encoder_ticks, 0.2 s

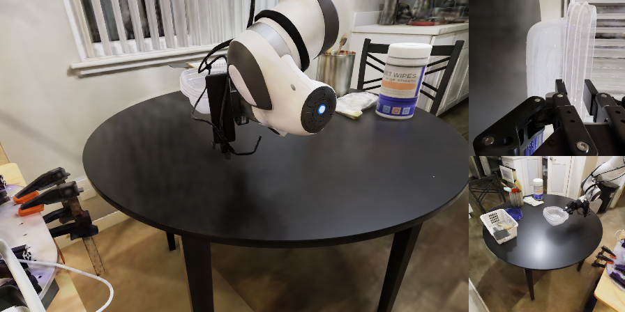R joints -31 42 1 -109 75 92 -61, 579 -42 129, 30 94 -15, 4 15 99, 23. Camera 133 -558 311, 59 66 -47, 73 -68 -4
1691,2528,2062,812,2899,3096,1357,23

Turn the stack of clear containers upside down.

1684,2595,2063,929,2831,2992,1451,0
